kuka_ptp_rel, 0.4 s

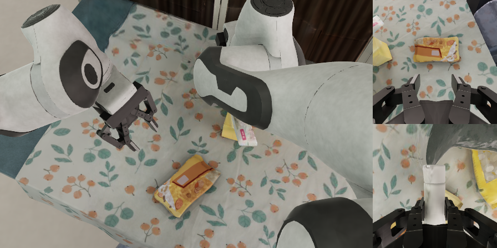R joints 6 30 20 -104 -10 139 -52, 615 40 142, 9 11 -99, 61 -79 -3, 27. L joints 10 -10 -9 -151 -39 134 95, 409 182 177, 0 -43 -90, -94 31 -15, 51. Camera 123 -48 865, 45 19 -87, 40 -92 0

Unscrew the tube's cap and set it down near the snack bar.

R: PTP_REL {A1 -20.60, A2 -9.34, A3 21.05, A4 -20.07, A5 25.23, A6 16.18, A7 -37.54}
R: GRIP(0.2)
L: PTP_REL {A1 0.32, A2 8.39, A3 4.48, A4 13.76, A5 -4.01, A6 -17.78, A7 6.45}
L: GRIP(50.7)
